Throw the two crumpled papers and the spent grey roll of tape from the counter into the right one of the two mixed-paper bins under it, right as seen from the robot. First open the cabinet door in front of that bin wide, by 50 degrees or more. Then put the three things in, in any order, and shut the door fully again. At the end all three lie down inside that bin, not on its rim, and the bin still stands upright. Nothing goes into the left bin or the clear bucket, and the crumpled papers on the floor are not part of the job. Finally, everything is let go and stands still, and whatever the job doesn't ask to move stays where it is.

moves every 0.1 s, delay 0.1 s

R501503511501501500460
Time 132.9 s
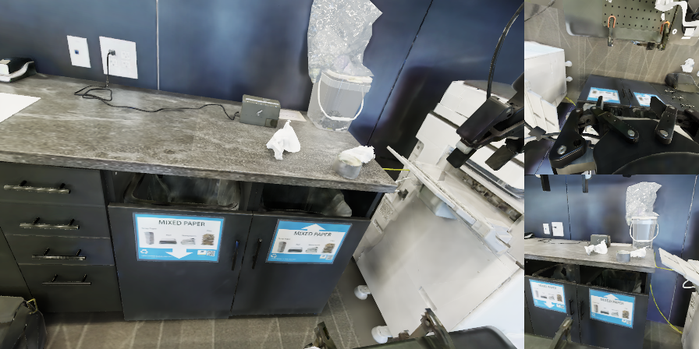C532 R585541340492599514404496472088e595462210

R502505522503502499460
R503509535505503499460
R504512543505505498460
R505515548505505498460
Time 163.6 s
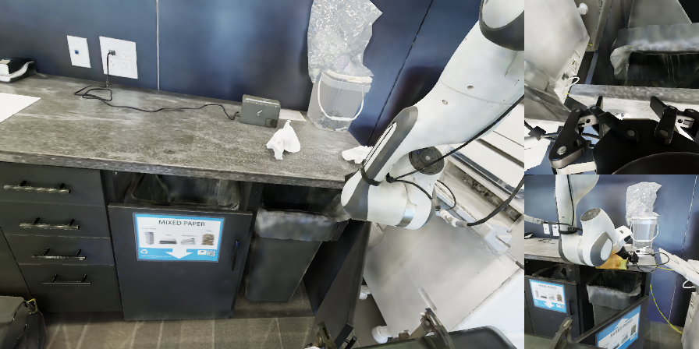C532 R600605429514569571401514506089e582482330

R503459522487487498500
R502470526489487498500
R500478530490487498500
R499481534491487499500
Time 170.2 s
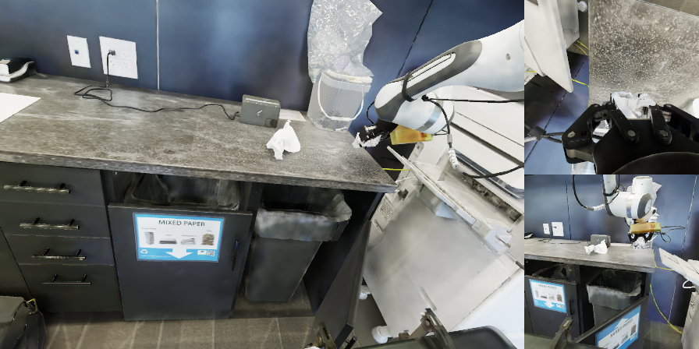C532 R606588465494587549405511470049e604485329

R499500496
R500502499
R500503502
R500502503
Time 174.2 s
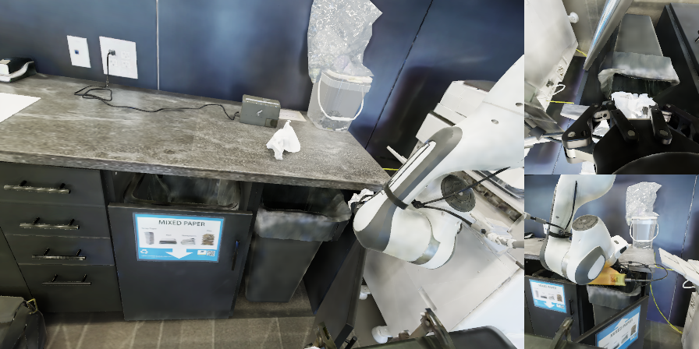C532 R594618407501571570401512489048e602487331

R483533526510503503490
R482530531510503503490
R483526535511503503490
R482522538511503503490
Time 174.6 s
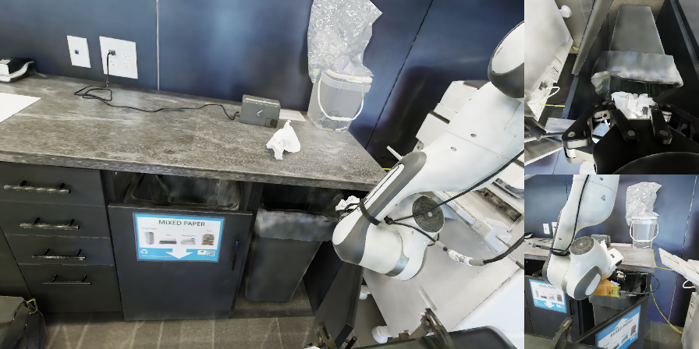C532 R589629414500567574401510491048e599502338

R481519541511503503490
R481517542511503504490
R481514544512503504490
R481513544512503504490
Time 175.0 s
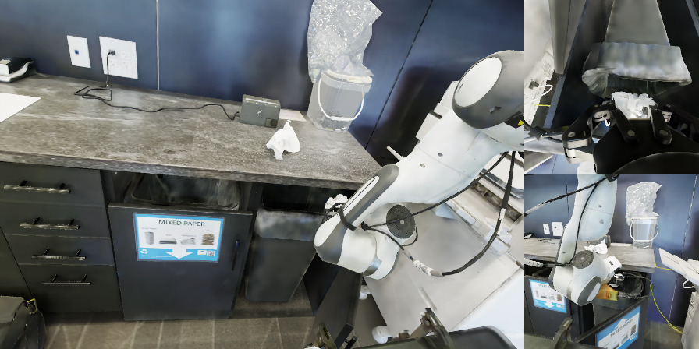C532 R583636425499561579401508492048e596515341

R481512545512503503490
R481512545512502503490
R480512546511502504490
R479512546511502504490
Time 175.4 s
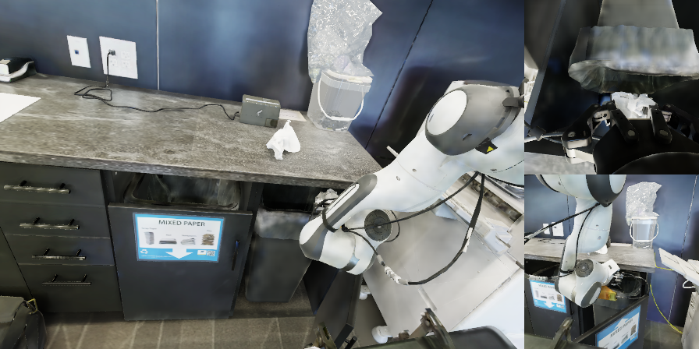C532 R578640437499554584400507494048e592528342

R479513546510502504490e475553494
R478513546509501504490
R483509534507501503490
R485509530506501503490
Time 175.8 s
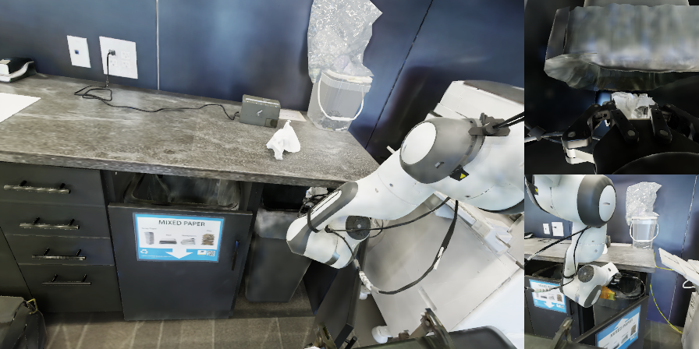C532 R572645449498548588400504495048e587541341

R486509526505501502490
R487509525504500502490
R489506520503500502490
R489507515501500502490
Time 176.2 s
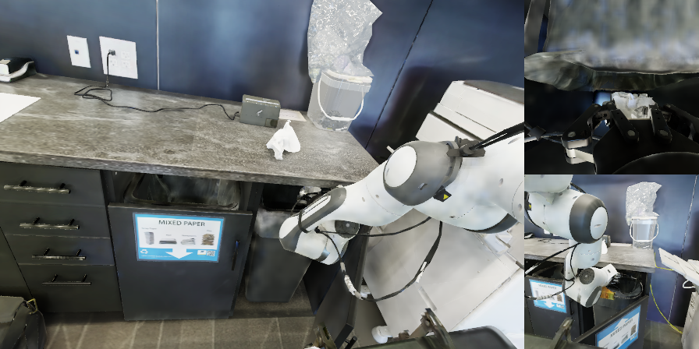C532 R569648456497546589400503495048e583550339

R490507512499500502490e485515494
R490507509e486511495
R490505508499500502490
R490505507499500502490
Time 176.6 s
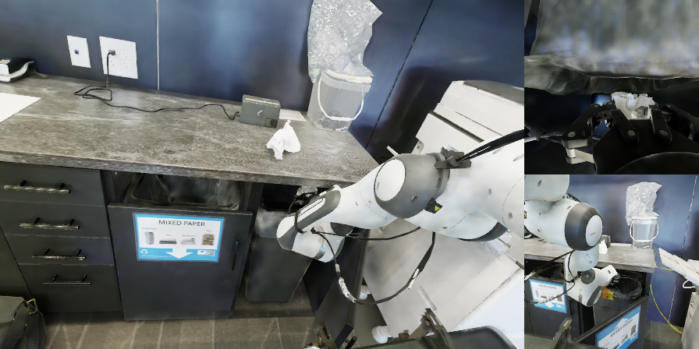C532 R567651459496548588400502495048e580554337

R491505506498500502490
R493505506
R493504506498499501490
R493503506498499501540
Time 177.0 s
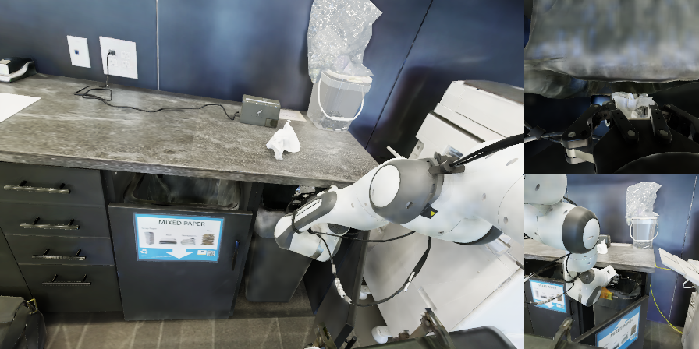C532 R565653460496549587400501495048e579556336

R493501506498499501540
R493500506498499501540
R493500506498499501532
R493500506498499500523
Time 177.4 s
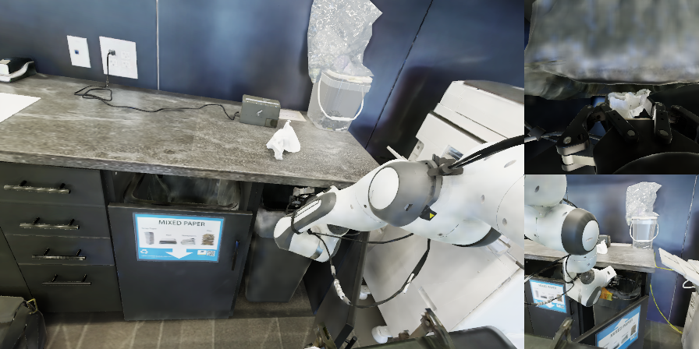C532 R565654460496549587400500495070e579557336

R493500506498499500515
R493500506498498500506
R493500506
R493500506
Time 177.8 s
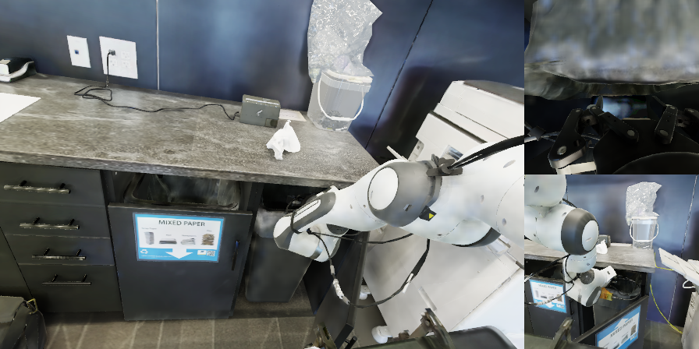C532 R565654460497549587400500496089e579557336

R493500506
R493500506
R493500506
R493500506
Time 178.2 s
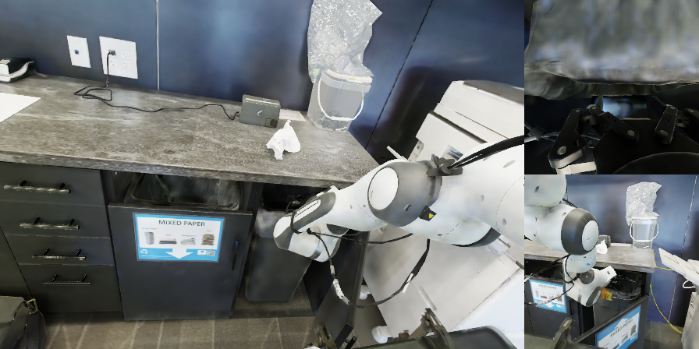C532 R565654460497549587400500496089e579557336

R493500506
R493500506
R493500506
R493500506
R493500506
R493500506
R491496496498495499500
R490492485498493499500
R488487472497489498500
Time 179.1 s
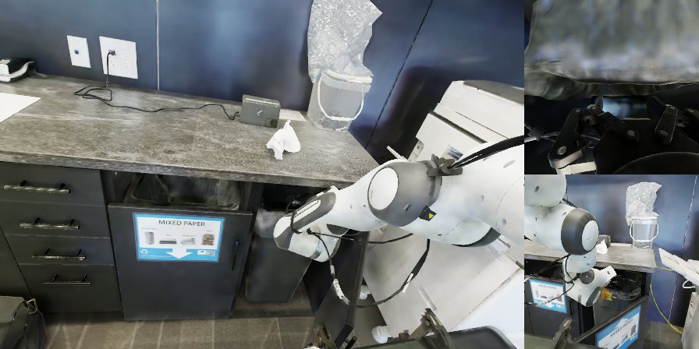C532 R565654459496549587400500495089e579556336

R490480460497488497500
R494475452496487498500
R496472447495487498500
R496469445494487499500
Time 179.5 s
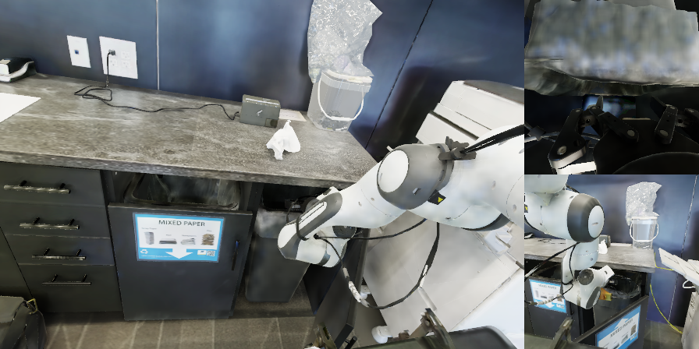C532 R561652452489550586401504485089e581548339

R496466443494487499500
R495463442493488500500
R494461440493488500500
R492452436491488501500
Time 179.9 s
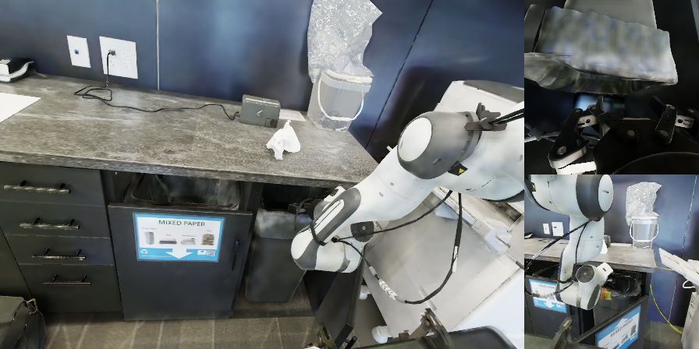C532 R560646440481553583404507474089e586534342

R491445431490488502500
R494453444492491502500
R494446445491493502500
R492440444490495503500
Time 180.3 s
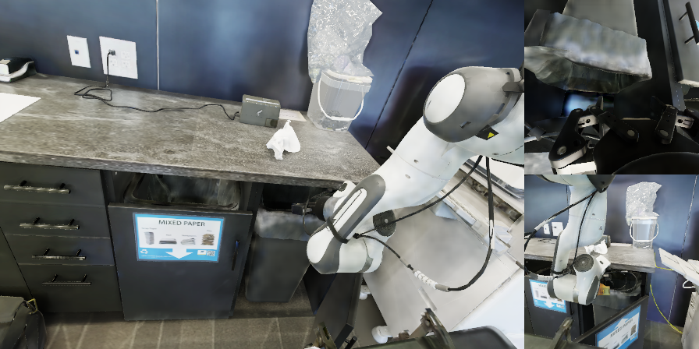C532 R557636428473558577407505464089e588517342

R486428450488498504500e507403472
R489441460489499503500e507420475
R487437465487501503500
R487436481486507503500
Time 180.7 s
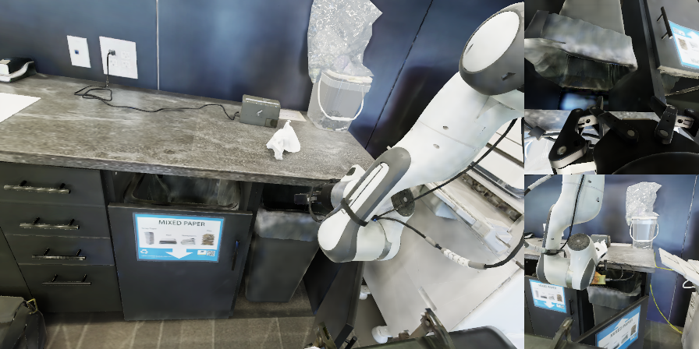C532 R553620420470562572408500461089e589498338

R483431494485512503500
R479430510486517504500
R475433519486519505500
R476445521488519506500
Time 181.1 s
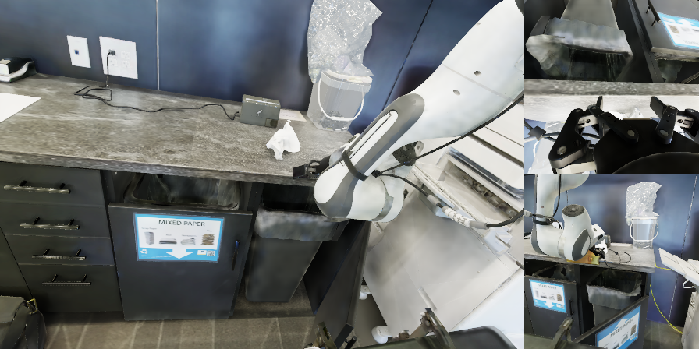C532 R549603424476570567404493473089e585480329

R479455524489518506500
R485466527491518506500
R489472530491518507500
R489475533492519507500
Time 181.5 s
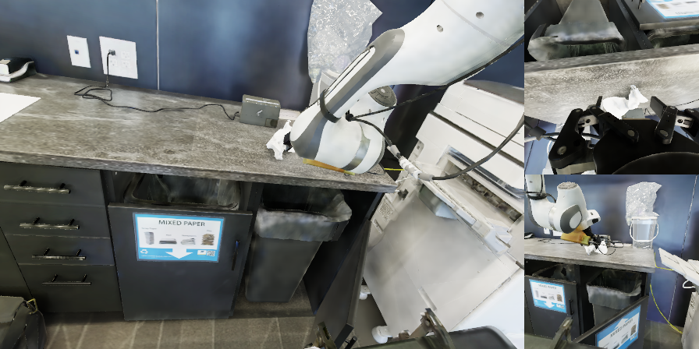C532 R541590433484577562401485492089e572470320

R488476535493519507500
R491482525495514505500
R491485524496514504500
R495491523496514502500
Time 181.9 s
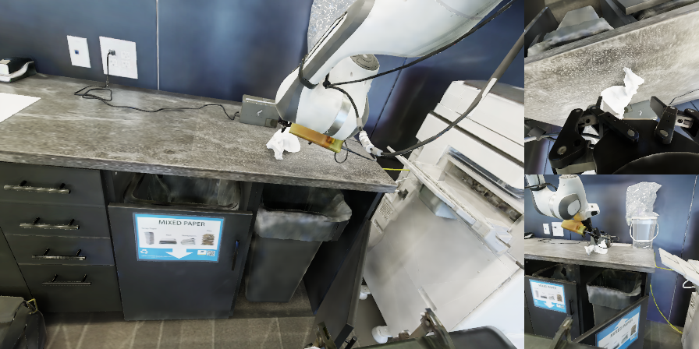C532 R537583442488580559403479509089e560470316

R498492524496515502500
R498494520497512501500
R499495518498511501500
R502496516498511501500
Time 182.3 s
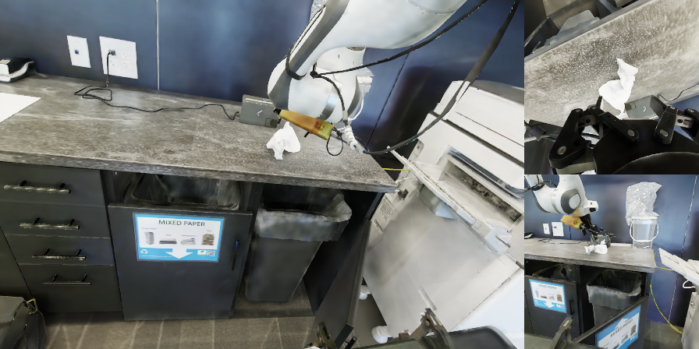C532 R534580448493582556405478521089e552473314

R504496514498510500500
R504496513498509500500
R504497511498508500500
R504497510498508500500
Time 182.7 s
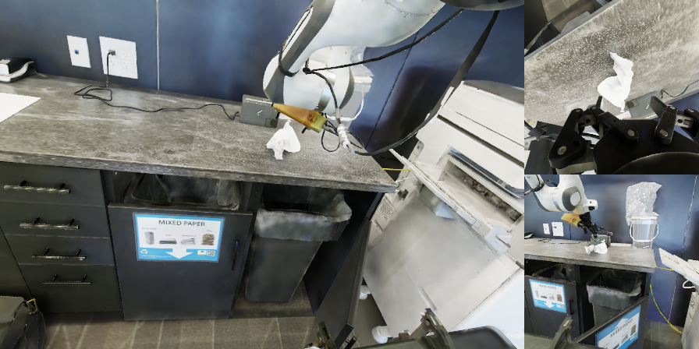C532 R532578451496584555407477528089e547476314

R505497510498508499500
R506497509499507499500
R507499506499506499500
R508500504500504499500
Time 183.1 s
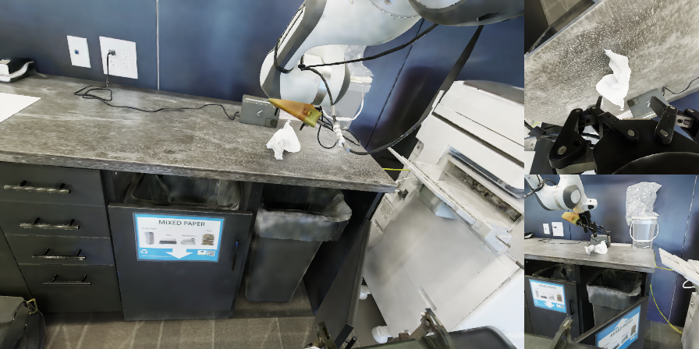C532 R531577454498584554408477533089e545478314

R510501502500504498500
R510501501500503498500
R510500501499503499500
R510500500499503499500
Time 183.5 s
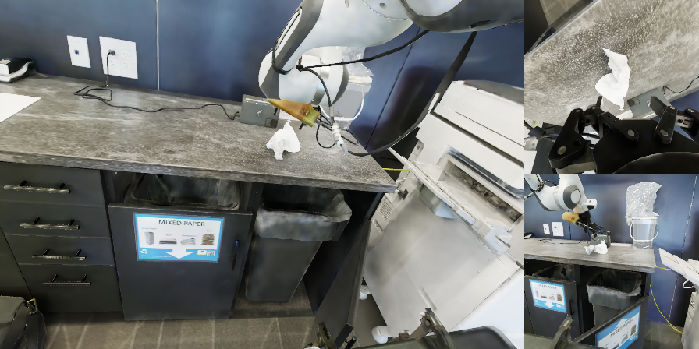C532 R531577454499584554409477534089e544479315

R509500500
R506500500
R503500499
hold
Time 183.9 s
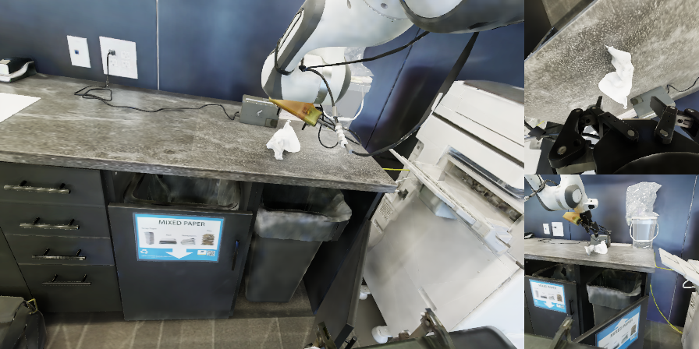C532 R533577454501585553409478536089e544479315

hold
hold
R498509500
R497518502
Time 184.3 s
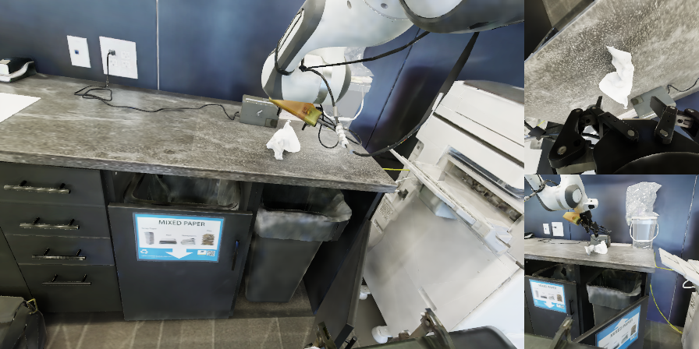C532 R533577454501585553409478537089e544480315

R495528505
R493535510
R493538516
R495538522503500501500
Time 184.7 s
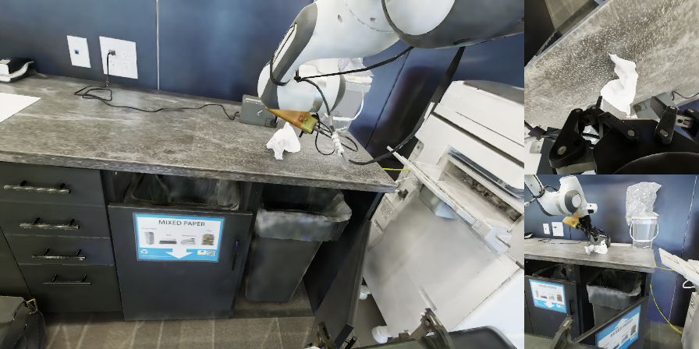C532 R532585454502586551409481537089e543483317

R497537526504500502500
R497535529504500502500
R497532530503500503500
R496529530503500503500
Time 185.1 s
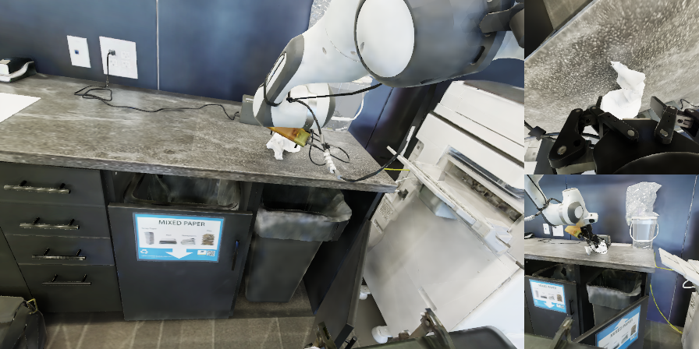C532 R532597458503586551409482537089e542492322

R496519524503500503460
R496510518503500503460
R496503513503500503460
R496499509502500503460
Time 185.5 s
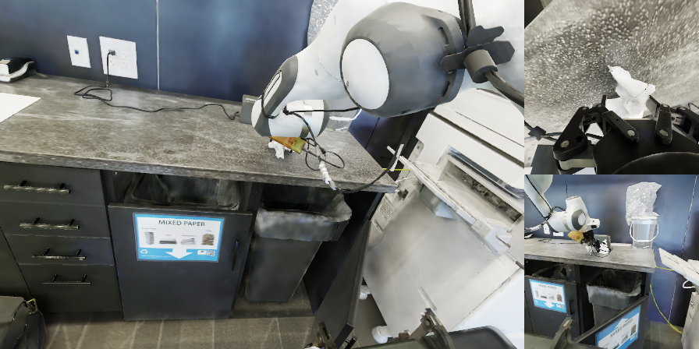C532 R532603462504586552409482537071e543500326

R497498508502500503460
R498499507502500503460
R499500505501500503460
R499501504501500502460
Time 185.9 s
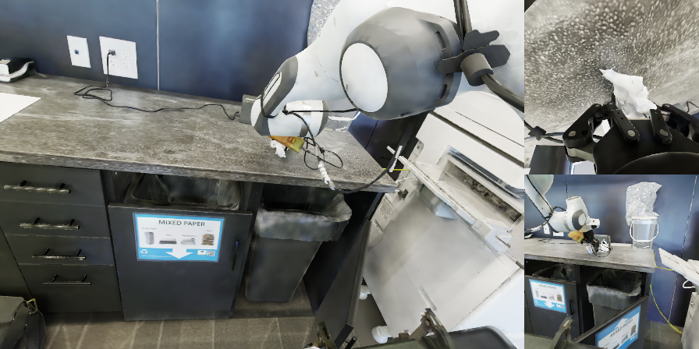C532 R531603464503585552409480537045e543501327

R499491501501500501460
R499481499501499501460
R499466492
R501452484
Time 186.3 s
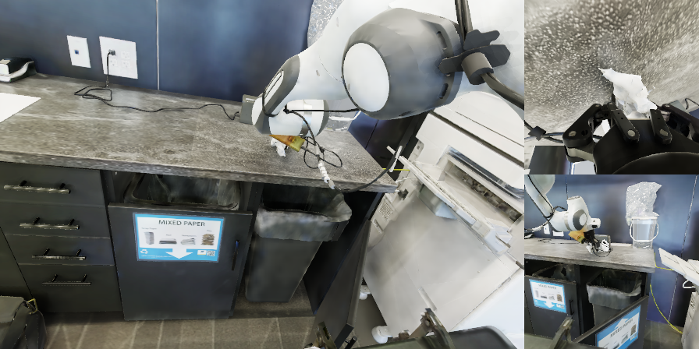C532 R531601465501584554410478537045e544500327

R504445473
R507444460
R507461460496499498490
R507479464496499498490
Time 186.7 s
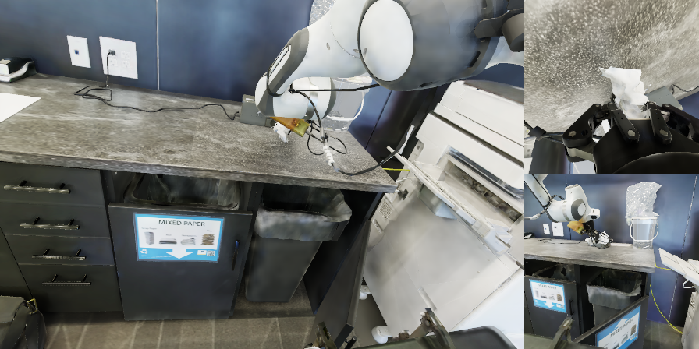C532 R531586465500582557410475536045e544492323

R508493471495499497490
R509500477496499497490
R509501481496499497490
R507500483497499497490
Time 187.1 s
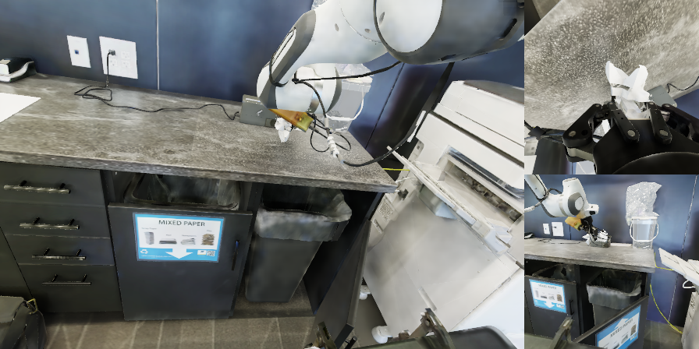C532 R531583460500583555410475537045e544486320

R505498485497499497490
R504499488497499498460
R503501492498500499460
R502502496499500500460
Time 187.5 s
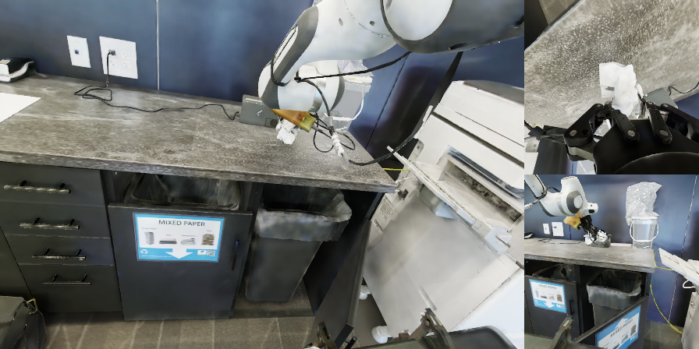C532 R532582457501584554409478536042e544483318

R502502499499500500460
R500502501
R499501503
R499500503
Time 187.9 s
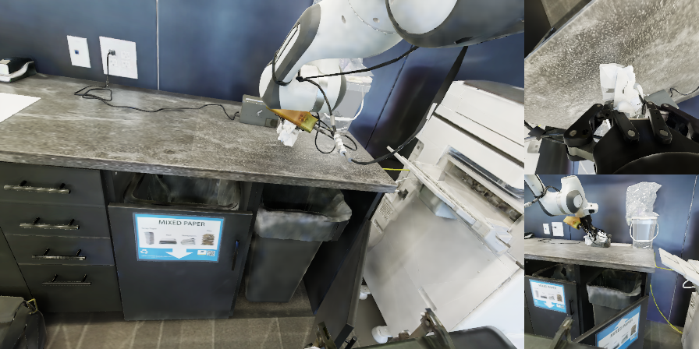C532 R533583456501585553409479536042e544482317

R499500504
R499500504
R499500504
R499500504
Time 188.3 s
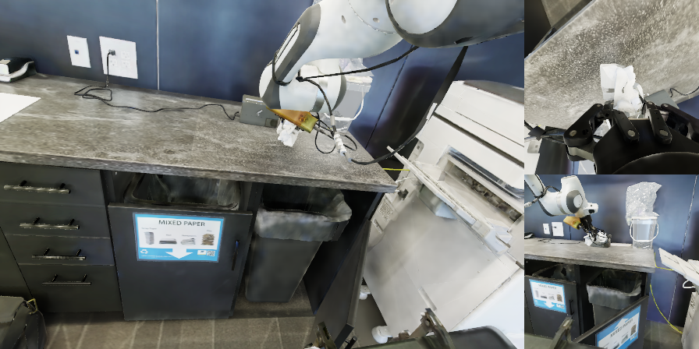C532 R533583456501585553409479536042e544482317

R499500503
R500500503
R500501502
R500502502
